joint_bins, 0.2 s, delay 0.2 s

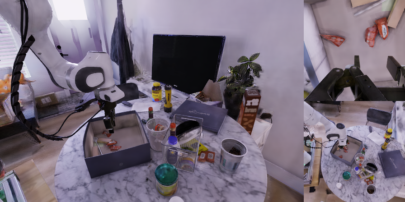R joints 19 7 -7 -147 2 155 54, 440 92 150, -1 1 -100, 70 72 0, 49. Camera 140 -434 571, 67 59 -45, 65 -76 -4

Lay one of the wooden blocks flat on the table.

136 137 130 133 131 131 149 142
